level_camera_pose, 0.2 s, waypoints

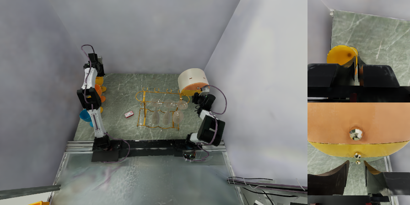R 384 828 571, -7 30 95, 100 1 8, 39. L -420 791 747, -15 76 64, 98 5 18, 4. Camera 961, 3 85 52, 100 -4 0
R596707393493530595600501508039 L395698437485576564598505518004

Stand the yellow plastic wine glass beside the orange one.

R596705398492527596600501508038 L395699437484576563598504519017
